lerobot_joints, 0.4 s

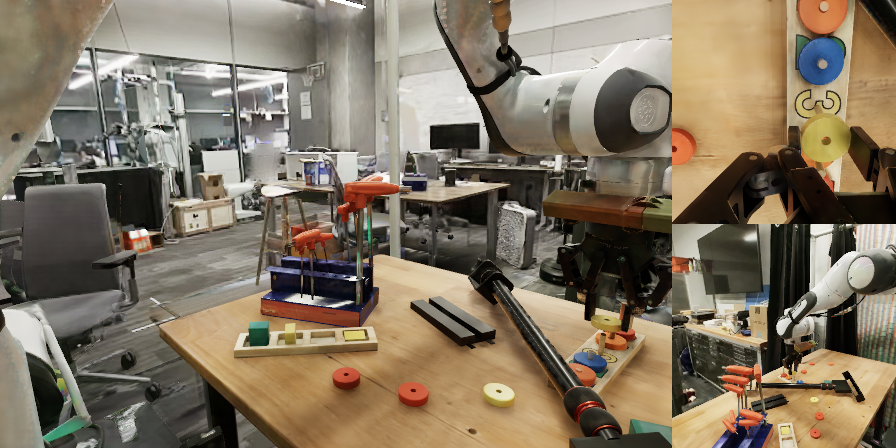R joints -13 35 -1 -96 1 130 -13, 660 -158 65, -2 0 -100, 3 100 0, 35. Camera 50 -299 315, 64 74 -21, 75 -66 -3
{"j1.pos": -12.8, "j2.pos": 34.6, "j3.pos": -0.8, "j4.pos": -96.0, "j5.pos": 0.6, "j6.pos": 130.3, "j7.pos": -12.8, "grip.pos": 44}

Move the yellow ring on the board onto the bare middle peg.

{"j1.pos": -13.2, "j2.pos": 32.3, "j3.pos": -0.6, "j4.pos": -100.4, "j5.pos": 0.7, "j6.pos": 133.5, "j7.pos": -13.7, "grip.pos": 1}
